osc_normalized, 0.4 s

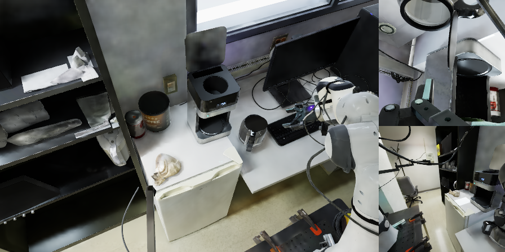R 594 -233 217, 56 44 -70, -67 74 -8, 84. Camera 78 532 1267, 53 -26 -81, -44 -90 0

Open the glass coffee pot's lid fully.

[-0.001, -0.002, 0.002, 0.000, 0.000, 0.000, -0.90]
